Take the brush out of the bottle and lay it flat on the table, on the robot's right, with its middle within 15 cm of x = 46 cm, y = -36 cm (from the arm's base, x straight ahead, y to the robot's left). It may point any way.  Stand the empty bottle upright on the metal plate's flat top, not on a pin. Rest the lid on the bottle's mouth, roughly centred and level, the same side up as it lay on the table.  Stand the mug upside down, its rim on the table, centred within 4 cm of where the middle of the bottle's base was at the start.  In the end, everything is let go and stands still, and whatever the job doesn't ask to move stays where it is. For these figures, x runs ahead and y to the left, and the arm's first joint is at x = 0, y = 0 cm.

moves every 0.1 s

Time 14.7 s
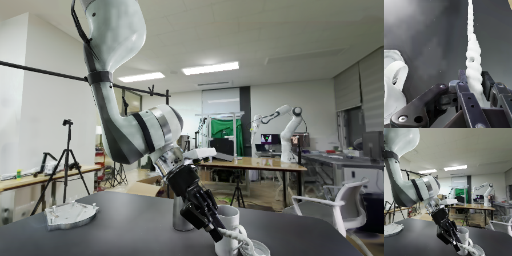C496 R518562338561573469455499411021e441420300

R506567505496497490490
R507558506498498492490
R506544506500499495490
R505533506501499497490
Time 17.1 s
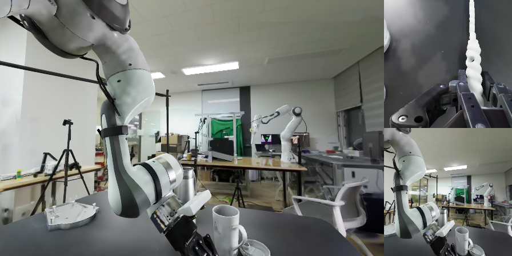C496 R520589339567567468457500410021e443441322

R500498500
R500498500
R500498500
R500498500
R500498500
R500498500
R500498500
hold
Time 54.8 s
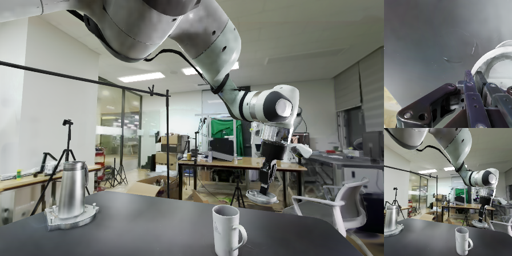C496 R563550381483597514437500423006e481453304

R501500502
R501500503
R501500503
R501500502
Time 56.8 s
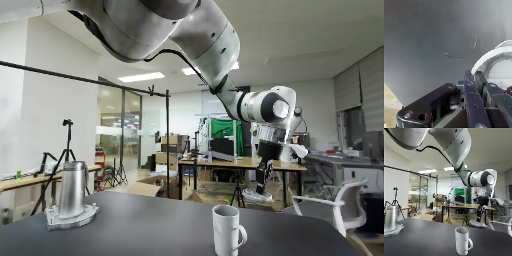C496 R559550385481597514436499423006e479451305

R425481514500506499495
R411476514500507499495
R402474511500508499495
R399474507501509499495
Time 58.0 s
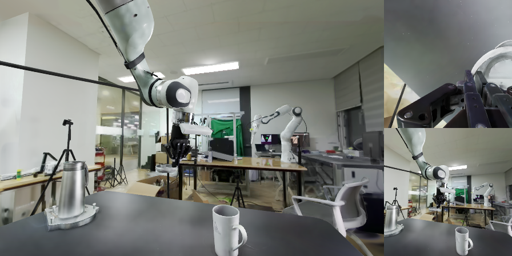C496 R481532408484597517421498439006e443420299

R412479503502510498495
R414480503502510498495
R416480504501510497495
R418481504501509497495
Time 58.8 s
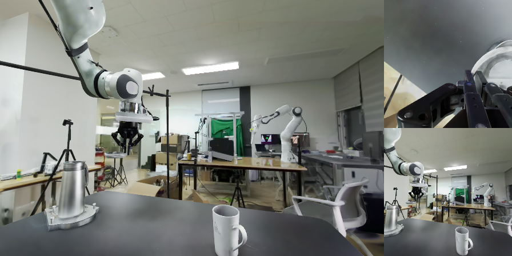C496 R430520418488598518412498452006e428415295

R420482514502509498495
R420482517502509499495
R420486518502509499495
R421491520501509500495
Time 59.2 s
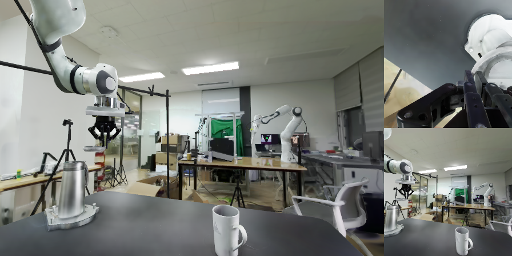C496 R400513424491597522408500461006e421415297

R427500519500508500495
R433506519499507500495
R451518516499506499495
R466527513499504499495
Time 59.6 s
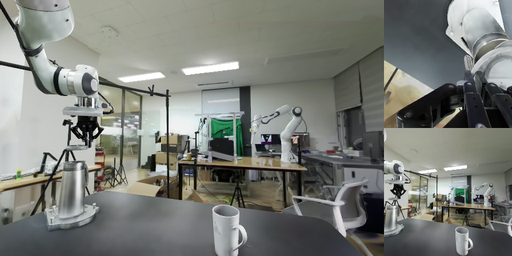C496 R380514428492597522406500467006e416419302

R484530508
R495528505
R501522504
R501518504
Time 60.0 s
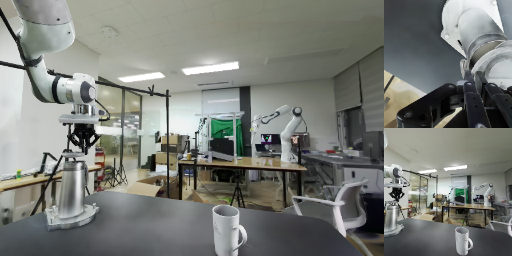C496 R377522430493598520405500468006e414422307

R501515503
R501515502
R501511501
R501508501
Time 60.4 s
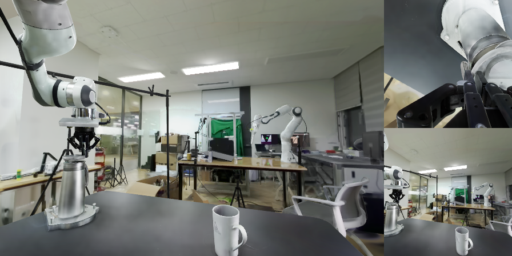C496 R377525430493598520405499469006e414423308

R502505500
R502504500
R502503500
R502503500
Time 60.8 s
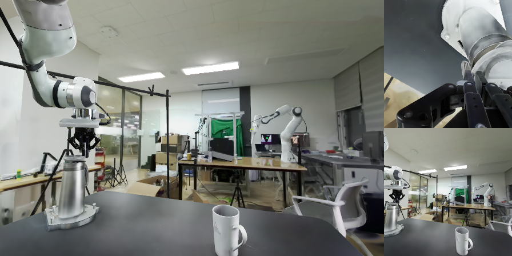C496 R377525431493598521405500469006e414424309

R501504498
R501504497
R500503496
R501500496
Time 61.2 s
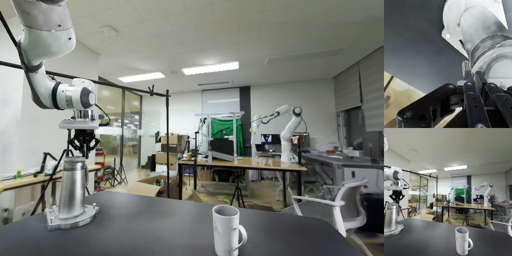C496 R377526431493597522405500468006e414424309

R501498497
R501497498
R501497498
R501497498
R501497498
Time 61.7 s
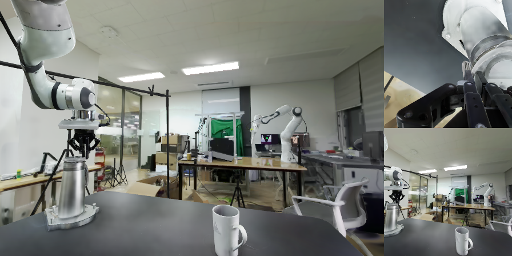C496 R377526431493597522405501468006e414424308

R501498498
R501499498
hold
hold
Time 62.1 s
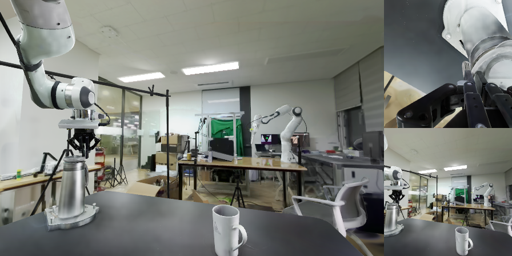C496 R377526430493597522405501468006e414423308

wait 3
R500501500
R500502500
R500502500500500500515
R500502501500500500515
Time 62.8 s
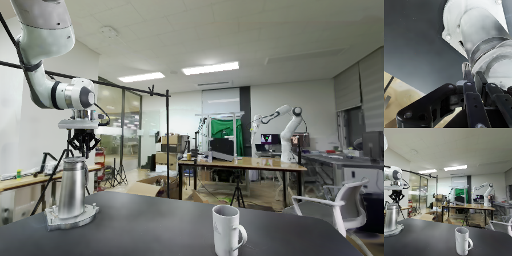C496 R377526430493597522405501468006e414423308

R500501501500500500514
R500501501500500500511
hold
hold
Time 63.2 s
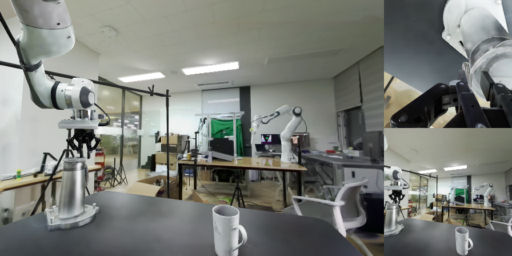C496 R377526430493597522405501468021e414423308

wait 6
R500492499
R501483497
R512473490
R524464482
R548473471498498500500
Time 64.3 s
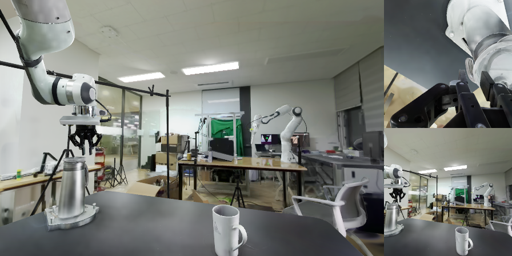C496 R381520430494597524405502469021e415421305

R566485460497496500500
R578500454496495501500
R582509451496495501500
R580513453497494502528
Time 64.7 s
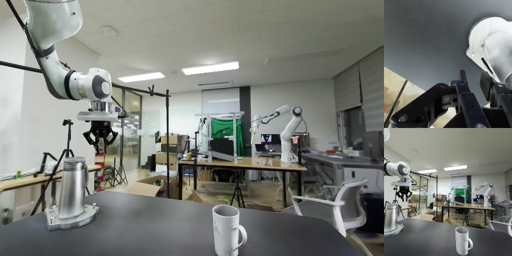C496 R405520420496598520405502468022e421415296

R576514455499494502528
R574514457500494502524
R574514459501494502515
R574514460501494502506
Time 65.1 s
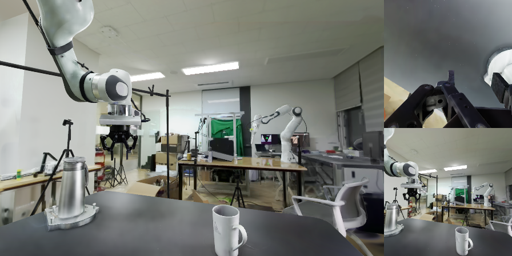C496 R430526408495598517407502464048e426412290

R574514462501494502500
R574514463501494502500
R573514465501494502500
R573514466501494502500
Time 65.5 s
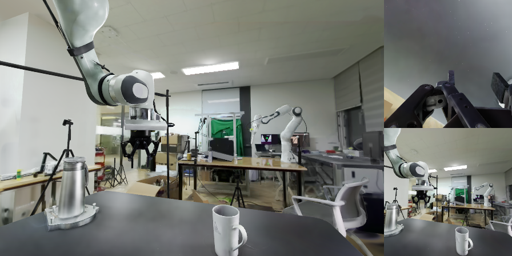C496 R455532397495599515408501461048e430411287

R573514467502494502500
R574515469502495501500
R574517471502495501500
R575519473502495501500
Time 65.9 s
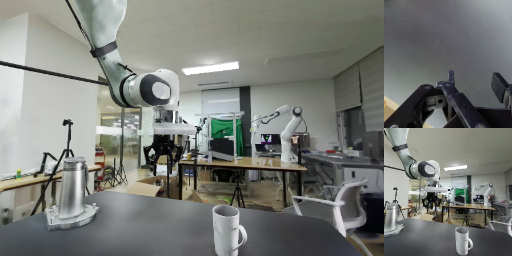C496 R478536385495599514409501458048e435412286

R576521475501494502500
R578522476501494502500
R580521479501494502500
R580521482501494502500
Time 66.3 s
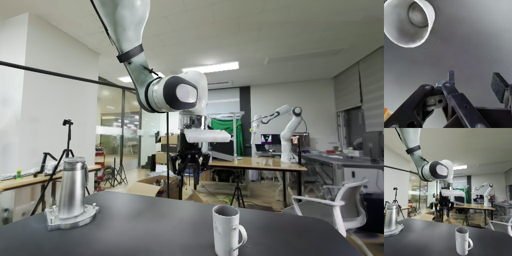C496 R502542373495599512411501455048e443414288

R579521483501494502500
R573520485501494503500
R568518487501495503500
R558515492501495503500
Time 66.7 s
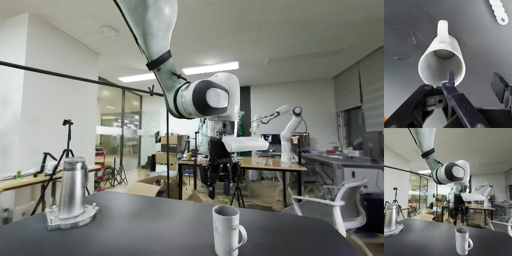C496 R524548364496599511412502452048e452419291

R550513495502495503500
R537510501502496503500
R527507503502496503500
R516504507502497504500
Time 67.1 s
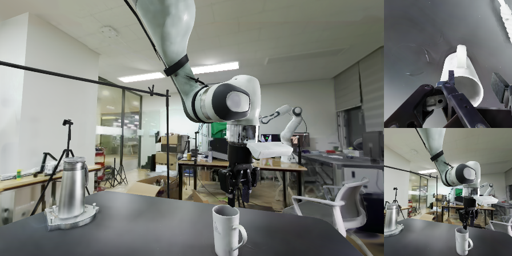C496 R535551361496599510413501451048e458423293

R508502509502497504500
R504500510503497503500
R502500510503497503500
R501499509503498503500
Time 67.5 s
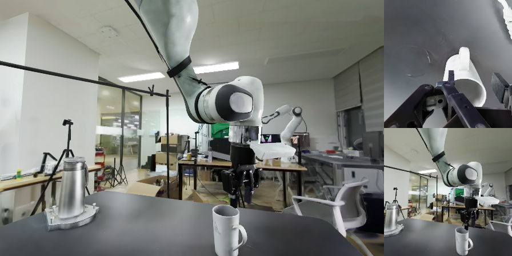C496 R537551361495599510413501450048e459424294

R501499509503498503500
R502500508502498503500
R502500505
R502501503
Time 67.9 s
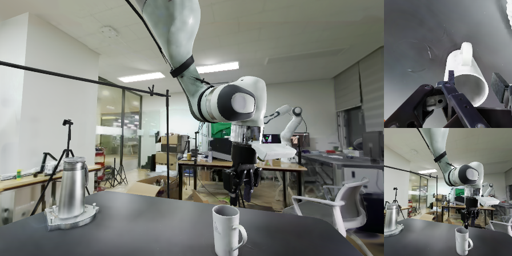C496 R537551363493599512414500449048e460425295

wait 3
R498499500
R498499500
R498499499
R499499499
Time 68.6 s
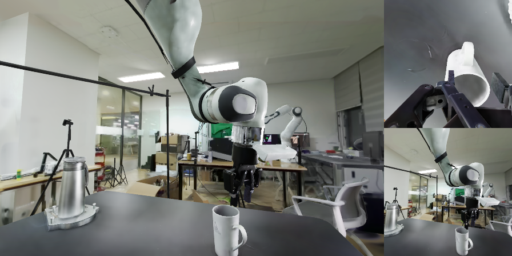C496 R537552363492599512414499448048e461425295

R499499499
R499499499
R499499499
R499499499
R499499499
R499499499
R499499499
R499499499
R499499499
R499502498503501501500
R500504497506501503500
R500510496512501506500
R502516494516500508500
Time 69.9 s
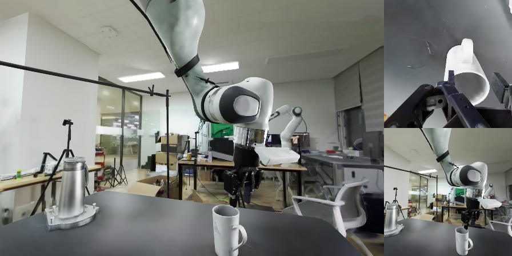C496 R536552363488597519414499450048e463425293

R504524493521500511500
R506531493524500512500
R506536495524500512500
R504539497523500512500
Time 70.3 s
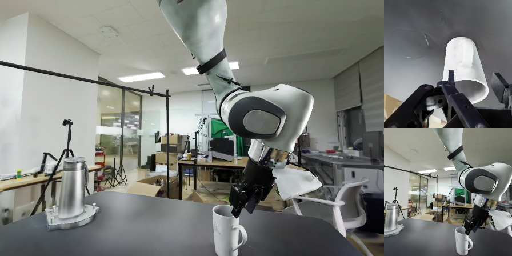C496 R537559360476588541413499451048e471428288

R502537503518499510500
R502534508514499507500
R503530513509499504500
R502528516506499502500
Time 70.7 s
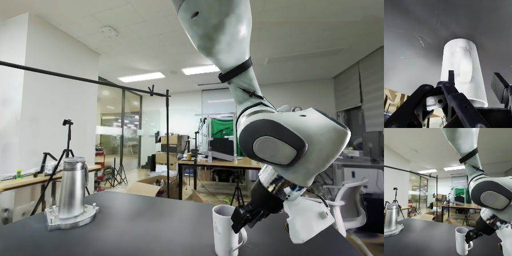C496 R536567360470580552413499451048e479434285

R501524514503498501500
R502521512
R504516508
R506513505
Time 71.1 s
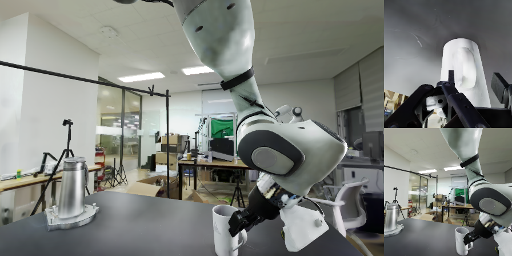C496 R535570363468579553413498450048e481437286

R506511503
R506510503
R506510502501500498460
R505510502501500498460
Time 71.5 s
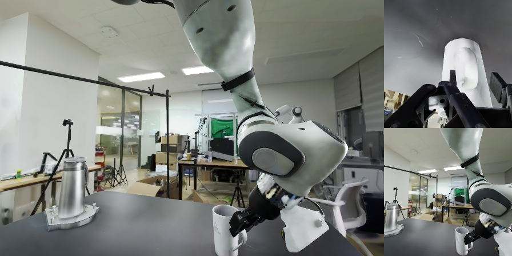C496 R535571363468578554413499450040e481438286

R505510502500500499460
R505508501500500499466
R504505500499500499475
R502503500499500499483
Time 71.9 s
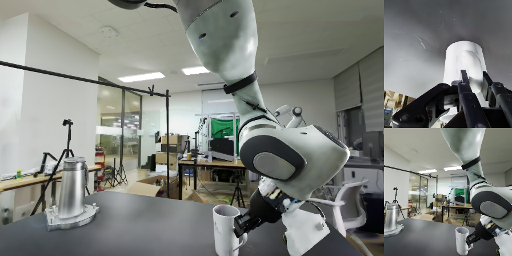C496 R536572364468578554413500450018e482439287

R501503499499500499483
R501503499499500499483
R501503499
R501503499
R501503499
R501503499
R501503499
R501503499
R501503499
R501503499
R501503499
R501503499
R501503499
R501503499
R501499500496500497490
R500495501492500495490
R499486502485500491490
R496478502479501488490
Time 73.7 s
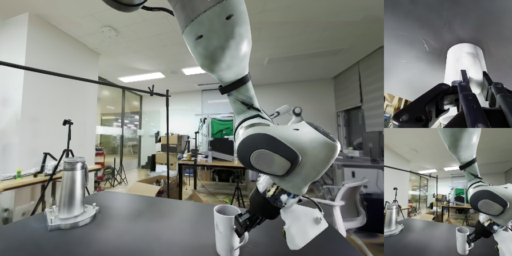C496 R538572365472583549414501449018e479438290

R493466503472500485490
R490456502469500483490
R489451500467500480490
R488449498467499479490
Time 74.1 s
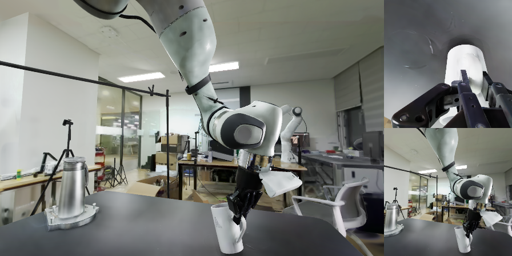C496 R537565369487597521416501445018e468433300

R487454501469497478490
R486459506471495478490
R484467512472492478490
R486471518473490478490
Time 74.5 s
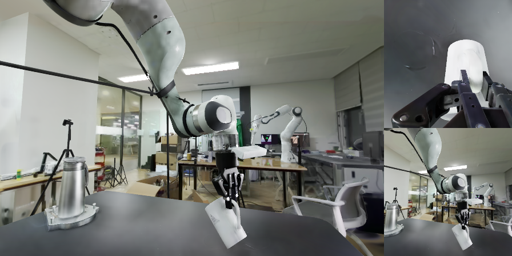C496 R532557374510599492423502436018e454431308

R488475524474489477490
R492479529474488476490
R494482534476487476490
R496483539477486475490
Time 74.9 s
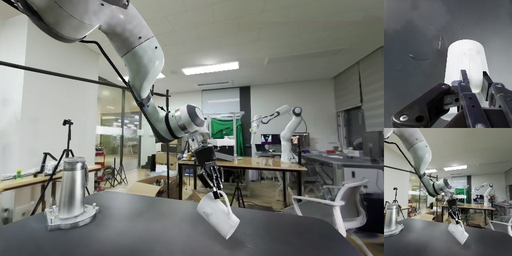C496 R525554385533590473436501423018e444435318

R497483542481485476490
R498482543485486477490
R500484538489488480490
R502485533491490483490
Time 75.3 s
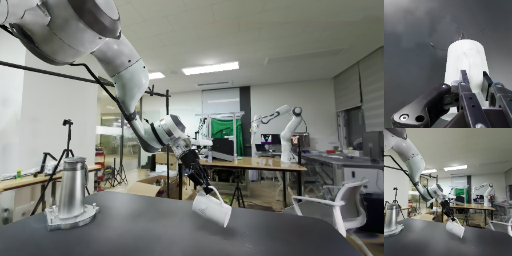C496 R519555400554579470453499412018e436444326

R506492522494494486490
R509498513496498489490
R511502504497501491490
R512503499498503492490
